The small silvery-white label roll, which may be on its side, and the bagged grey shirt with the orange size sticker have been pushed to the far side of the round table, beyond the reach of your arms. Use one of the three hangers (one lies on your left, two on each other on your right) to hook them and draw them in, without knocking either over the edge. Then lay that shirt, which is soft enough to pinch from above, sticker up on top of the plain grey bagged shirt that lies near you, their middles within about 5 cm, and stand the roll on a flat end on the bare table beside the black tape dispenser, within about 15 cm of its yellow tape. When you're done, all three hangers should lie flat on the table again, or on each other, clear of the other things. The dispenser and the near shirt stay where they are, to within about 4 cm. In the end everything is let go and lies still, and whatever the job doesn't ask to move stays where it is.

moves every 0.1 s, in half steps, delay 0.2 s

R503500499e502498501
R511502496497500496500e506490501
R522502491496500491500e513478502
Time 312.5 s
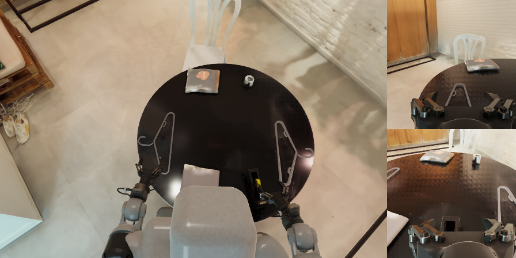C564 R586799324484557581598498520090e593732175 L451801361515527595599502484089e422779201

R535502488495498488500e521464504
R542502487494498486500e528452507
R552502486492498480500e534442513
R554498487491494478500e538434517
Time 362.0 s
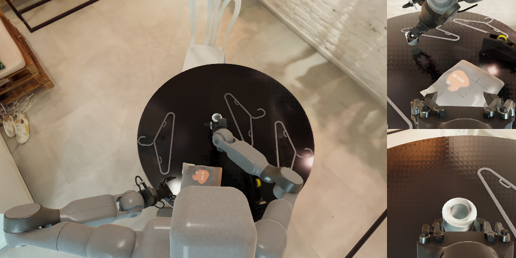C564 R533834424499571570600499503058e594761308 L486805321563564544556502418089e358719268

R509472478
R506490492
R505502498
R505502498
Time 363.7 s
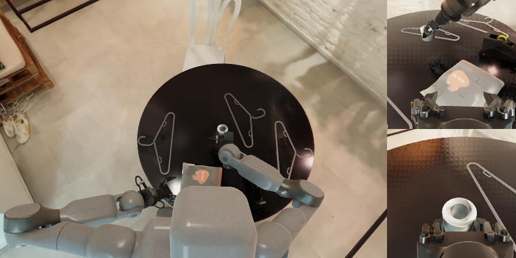C564 R539825401500571571600499501058e610759294 L486805321563564544556502418089e358719268

R518504424500504500490
R512506445
R511506443
R517502435498502499490
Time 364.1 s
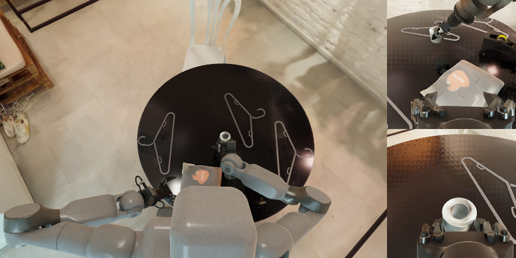C564 R542824389501570571600500498058e615758287 L486805321563564544556502418089e358719268

R519506422e525498450
R512506445e517502462
R513504444500502500490
R516500436
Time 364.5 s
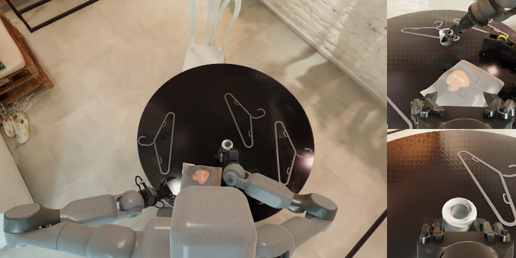C564 R544825377502571571600499498058e619757281 L486805321563564544556502418089e358719268

R515504420500502500490
R513506442
R511506443498502499490
R514504436
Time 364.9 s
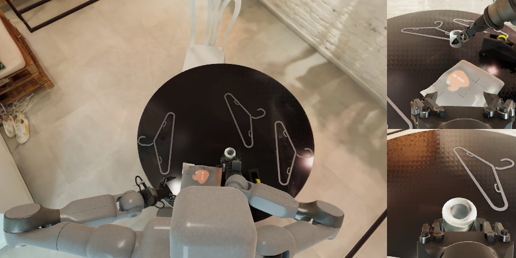C564 R547825366503570571600500496058e623755274 L486805321563564544556502418089e358719268

R513508420497502501490
R513508442e513492464
R513518446e509498464
R514528440500502500490
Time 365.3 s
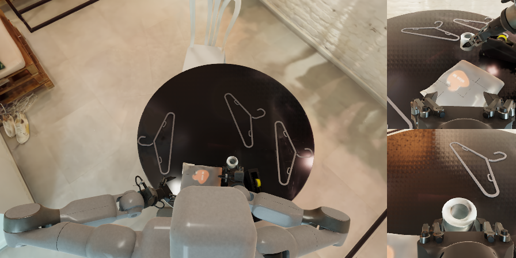C564 R549825354505570571600500494058e626753268 L486805321563564544556502418089e358719268

R509530446
R506542452
R509550460
R509560460
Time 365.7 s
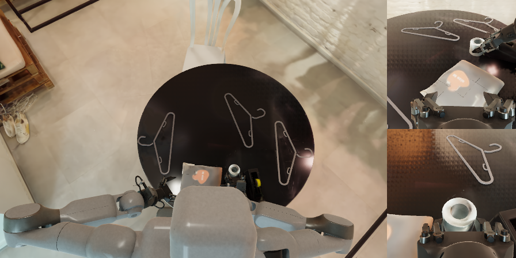C564 R551829345505570571600500493058e628752262 L486805321563564544556502418089e358719268

R507552472
R500542487
R496538494
R496524496498500499514
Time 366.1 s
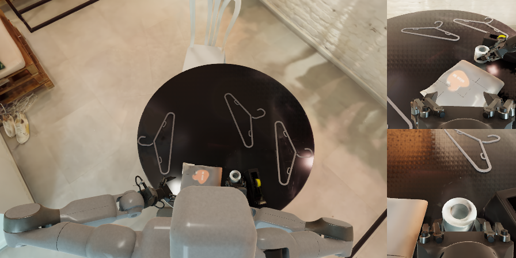C564 R553838340506570571600499493058e628753259 L486805321563564544556502418089e358719268

R495510497500500500511
R495502497500500500509
R497502496
R497502496
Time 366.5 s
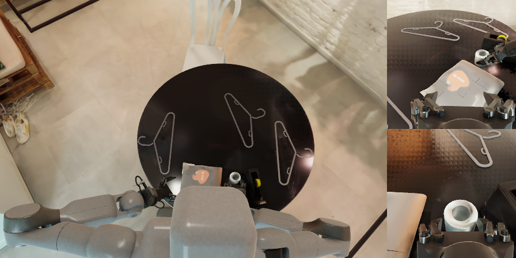C564 R553842339506570571600499492067e627755259 L486805321563564544556502418089e358719268

R495502497
R496502498
R497478496
R500456496
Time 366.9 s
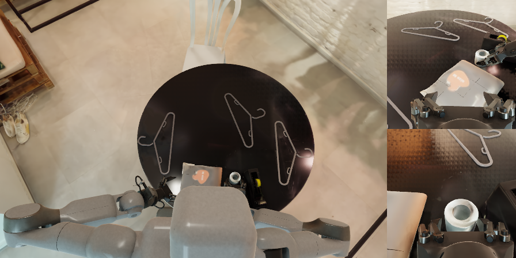C564 R553842339506570571600499492067e627755259 L486805321563564544556502418089e358719268

R503430504502498501500
R505416512502496501500e521460486
R511406528503492499500e527448487
R515406537503490499500
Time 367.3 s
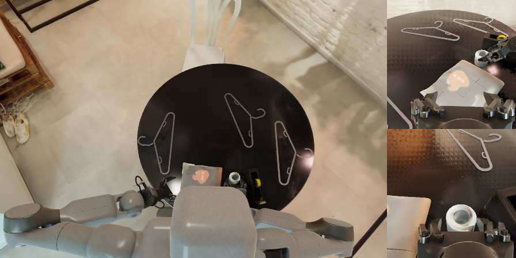C564 R552833338505571570600499494067e629751259 L486805321563564544556502418089e358719268

R518422540503490499500
R517436538504492500500
R513464522
R510482512
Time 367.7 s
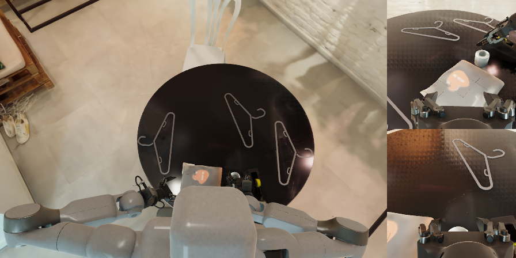C564 R553818343499572570600500501067e633741258 L486805321563564544556502418089e358719268

R503496504
R501496503
R501496503
R501496503
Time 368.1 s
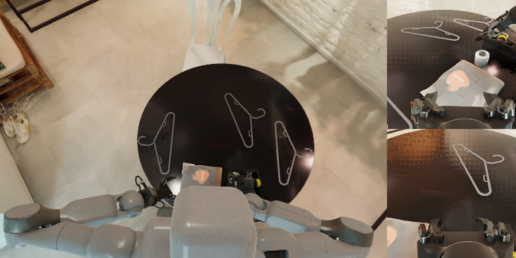C564 R555816345499571571600500502067e634738257 L486805321563564544556502418089e358719268

R501498503
hold
hold
hold
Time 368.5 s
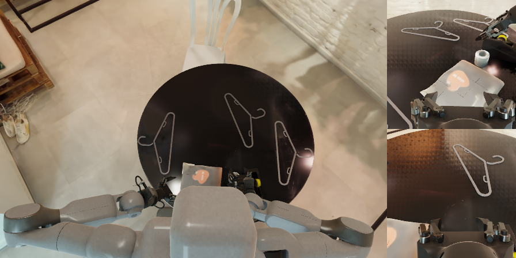C564 R555815345499571571600500502067e634738257 L486805321563564544556502418089e358719268

hold
hold
hold
hold
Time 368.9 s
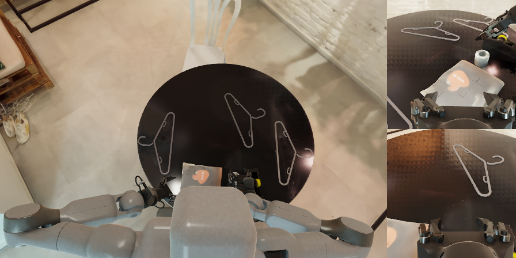C564 R555815345499571571600500502067e634738257 L486805321563564544556502418089e358719268

hold
hold
hold
hold
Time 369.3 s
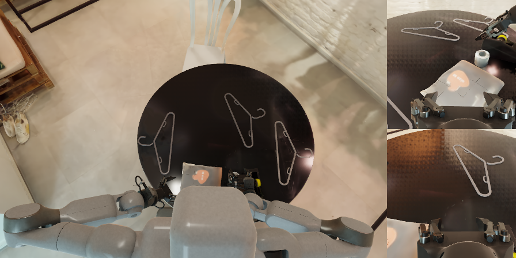C564 R555815345499571571600500502067e634738257 L486805321563564544556502418089e358719268

done
